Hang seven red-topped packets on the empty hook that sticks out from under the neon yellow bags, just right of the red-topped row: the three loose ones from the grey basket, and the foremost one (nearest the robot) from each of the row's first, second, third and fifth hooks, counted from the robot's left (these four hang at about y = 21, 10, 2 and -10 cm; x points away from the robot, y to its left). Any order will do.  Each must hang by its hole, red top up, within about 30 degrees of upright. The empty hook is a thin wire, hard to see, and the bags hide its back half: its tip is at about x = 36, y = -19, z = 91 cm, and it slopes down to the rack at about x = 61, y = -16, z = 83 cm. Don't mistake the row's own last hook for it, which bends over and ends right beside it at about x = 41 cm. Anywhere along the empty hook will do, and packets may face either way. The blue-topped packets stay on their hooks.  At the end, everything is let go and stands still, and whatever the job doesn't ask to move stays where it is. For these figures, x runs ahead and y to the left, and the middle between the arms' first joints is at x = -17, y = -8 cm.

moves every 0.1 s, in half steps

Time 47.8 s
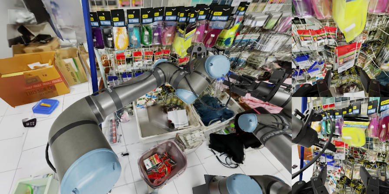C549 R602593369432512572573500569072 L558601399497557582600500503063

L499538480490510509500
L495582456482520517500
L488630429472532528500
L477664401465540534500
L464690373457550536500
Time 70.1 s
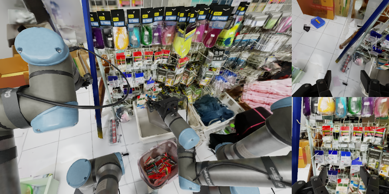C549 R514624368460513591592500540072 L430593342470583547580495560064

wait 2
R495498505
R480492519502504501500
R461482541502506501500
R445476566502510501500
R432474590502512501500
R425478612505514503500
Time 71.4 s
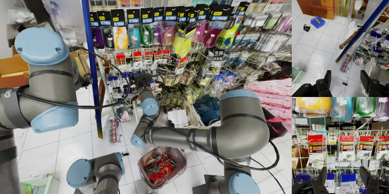C549 R490619415479506598598500521072 L430593342470583547580495560064

R485520642506514500500
R496522621504512501500
R503518594504510501500
R505514559502506501500
R503506526
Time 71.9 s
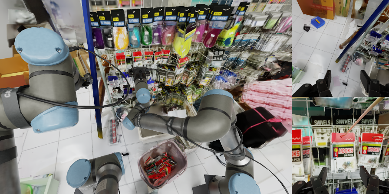C549 R489623437486502599599501514072 L430593342470583547580495560064

R501500506
hold
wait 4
R498502517
R495506545500504498500
R494508557
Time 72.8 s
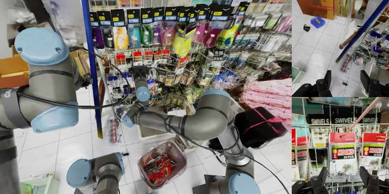C549 R488624442487502599599501513072 L430593342470583547580495560064

R495506536
R499502513
hold
hold
hold
R500500500500500500483
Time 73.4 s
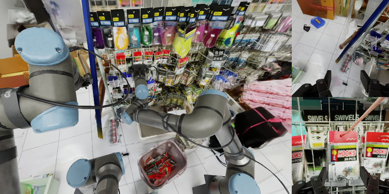C549 R488624445488502599599500512072 L430593342470583547580495560064

R500498500500500500483
R500498500500500500483
R500498500500500500491
R500498500500500500491
R500498500500500500491
R502498500
R501496498
R505496495
R506496490502498500490
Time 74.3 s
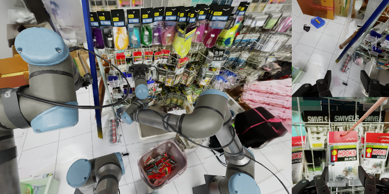C549 R488624445488502599599500512064 L430593342470583547580495560064

R507496486502496500490
R506496482504492501490
R507494480504492501490
R507494480504490501490
R510494481504492501490
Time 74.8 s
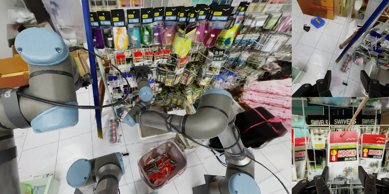C549 R490623441482500598598500518064 L430593342470583547580495560064

R508494482504490501490
R508494482504492501490
R508492482502492501490
R508494482
R507494480500496500490
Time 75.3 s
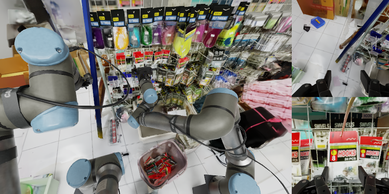C549 R492622437477497597597500523064 L430593342470583547580495560064

R507494478500496500490
R506492476
R506492476500496500490
R504494476
R505494478500496500490
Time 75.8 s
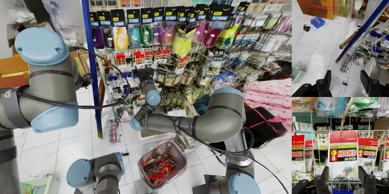C549 R493620432474497597597500526064 L430593342470583547580495560064

R504494476
R506492476
R504492476
R505492478
R505494478498498500490
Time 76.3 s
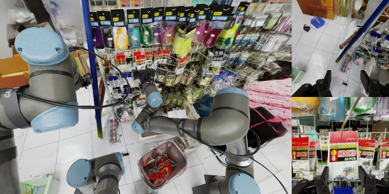C549 R494619427473497596596500527064 L430593342470583547580495560064

R506494476
R506494476
R504494476
R506492476
R506492476500498498490
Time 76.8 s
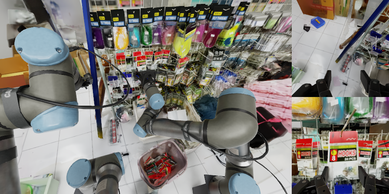C549 R496618423473498596596500527064 L430593342470583547580495560064

R506492476
R506494476496496499490
R506494476494494500490
R508494475494492500490
R506494474495492497490
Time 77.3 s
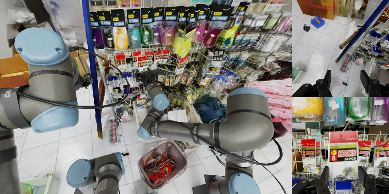C549 R497616417469502595595500531064 L430593342470583547580495560064

R508494473495492497490
R508494473493492498490
R510494475494492500490
R510494475493492498490
R512494474493490498490
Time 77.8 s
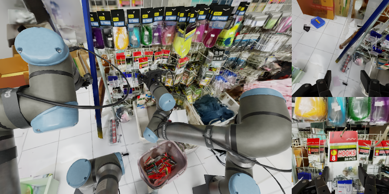C549 R500615411463507593593500537064 L430593342470583547580495560064

R512492474491488496490
R513492476491488496490
R515490478491488496490
R515490478493490496490
R515490478493492498490
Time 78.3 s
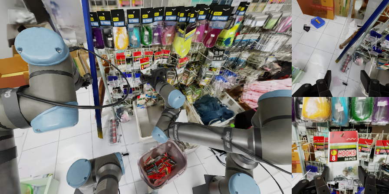C549 R502613406455514588589500546064 L430593342470583547580495560064

R515490480493496498490
R516490481493496498490
R516488481495498497490
R514490482495498497490
R509492487
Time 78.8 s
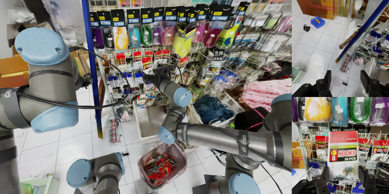C549 R506610402453519586588500547064 L430593342470583547580495560064

R509494487497498497490
R507494488498496499490
R509494485495496497490
R508494490
R510494489
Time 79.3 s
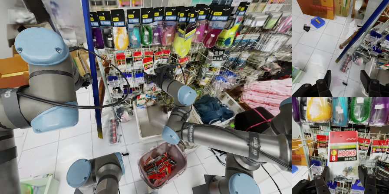C549 R508608400452522585587500549064 L430593342470583547580495560064

R508494490
R508496490
R506496492
R504498493
R504492483
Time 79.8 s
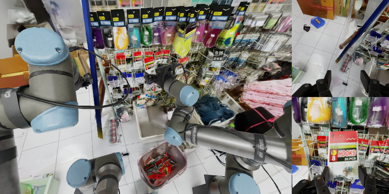C549 R509607398452522585587500549064 L430593342470583547580495560064

R506486474
R505488478
R503496489
R500502498
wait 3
R506498499500502500490
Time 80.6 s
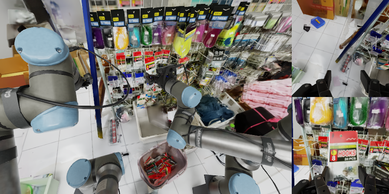C549 R510605395452522585587500549064 L430593342470583547580495560064

R526494497496506499490
R556488494491512498490
R586482488487516497490
R610480484484520496490
R627482480482522494490
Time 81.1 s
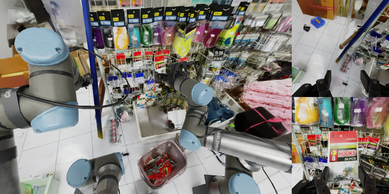C549 R526602392462530587592502539064 L430593342470583547580495560064

R636486476484526494490
R640488473486526495490
R633492470488524495490
R619496472489520497490
R595500478493516496490
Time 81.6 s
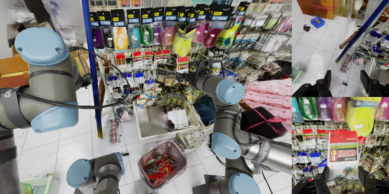C549 R555600386480541589598501522064 L430593342470583547580495560064

R561502487495510497490
R527502493
R508502498
hold
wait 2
R497516521
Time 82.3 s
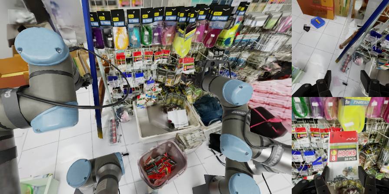C549 R561600385483542589598500519064 L430593342470583547580495560064

R494544559
R495558576
R498540550
R500514516
hold
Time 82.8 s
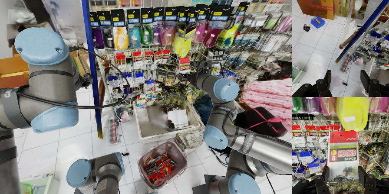C549 R560607395483542589598500519064 L430593342470583547580495560064

hold
hold
R500500498500500500514
R501500496500500500508
R501500496500500500508
hold
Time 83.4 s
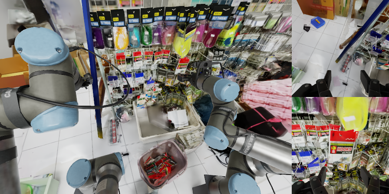C549 R560607395483542589598500519073 L430593342470583547580495560064

hold
hold
hold
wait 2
R492500502
R473498507502496501500
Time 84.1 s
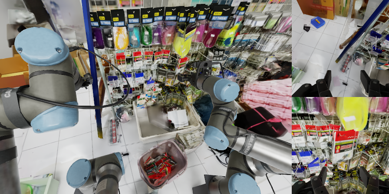C549 R560607395483542589598500519072 L430593342470583547580495560064

R446496514507492502500
R416496519511488503500
R389498520514484505500
R371502520516482506500
R357506516518480508500
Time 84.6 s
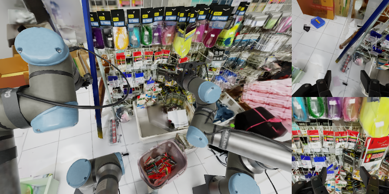C549 R538607399472533590596502530072 L430593342470583547580495560064

R350514511518480508500
R348520502520480507500
R348528495520480507500
R354534486521480509500
R365540481521480509500
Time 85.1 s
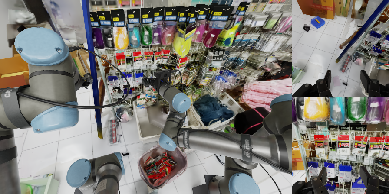C549 R504613398456516588590502545072 L430593342470583547580495560064

R378544475521482509500
R394546471518484508500
R412542471517488508500
R431538472514490507500
R449530478510492506500
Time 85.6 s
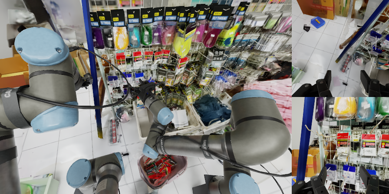C549 R483622392446501584584501554072 L430593342470583547580495560064

R470520487505496503500
R486508493
R496502499
hold
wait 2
R495498505
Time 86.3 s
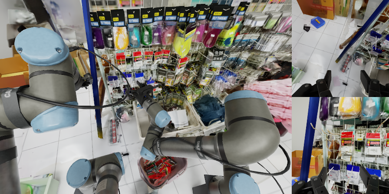C549 R480624390445499583583501555072 L430593342470583547580495560064

R484494519504504501500
R469488539506512500500
R455482559509518502500
R446480573509524504500
R443484583509526504500
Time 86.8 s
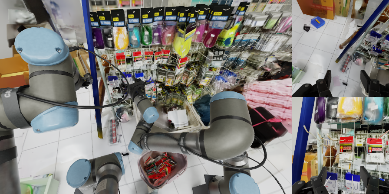C549 R471620401455493589589500545072 L430593342470583547580495560064

R446490586509530504500
R451498585509532504500
R461506580509532504500
R471516573507532504500
R481520565505530505500
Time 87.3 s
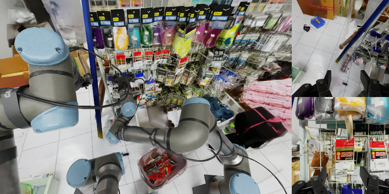C549 R462620419479485597598501522072 L430593342470583547580495560064

R489526554503526503500
R494528543500522502500
R500524531500516502500
R501516518500512502500
R502508510
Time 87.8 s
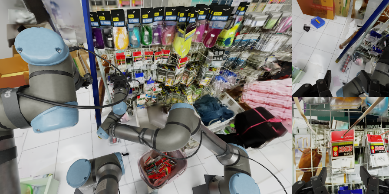C549 R461625427493484598600503508072 L430593342470583547580495560064

R503504503
hold
hold
hold
hold
R498498515
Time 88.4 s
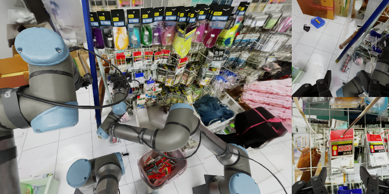C549 R461625427494484599600503507072 L430593342470583547580495560064

R496494542
R495492555
R499496537
R499500511
hold
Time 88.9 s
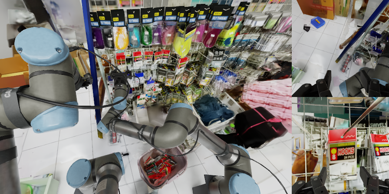C549 R460624435494484599600503507072 L430593342470583547580495560064

hold
hold
R500500500500500500478
R500498500500500500478
R500498500500500500478
R500500500500500500491
